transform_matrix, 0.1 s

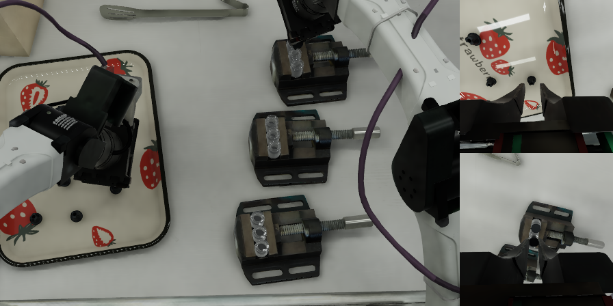R 498 -119 104, 41 16 -90, 35 -93 0, 17. L 276 170 47, 31 -6 -95, -14 -99 1, 25. Camera -5 5 857, 37 -2 -93, -1 -100 2
right matrix: 0.838 0.355 0.414 0.498 0.316 -0.935 0.161 -0.119 0.444 -0.004 -0.896 0.104; gripper: 0.017
left matrix: 0.941 -0.144 0.305 0.276 -0.133 -0.990 -0.055 0.170 0.310 0.011 -0.951 0.047; gripper: 0.025

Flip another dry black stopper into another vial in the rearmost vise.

right matrix: 0.846 0.355 0.398 0.497 0.318 -0.935 0.159 -0.119 0.429 -0.008 -0.903 0.096; gripper: 0.000
left matrix: 0.952 -0.143 0.271 0.274 -0.138 -0.990 -0.040 0.171 0.274 0.000 -0.962 0.034
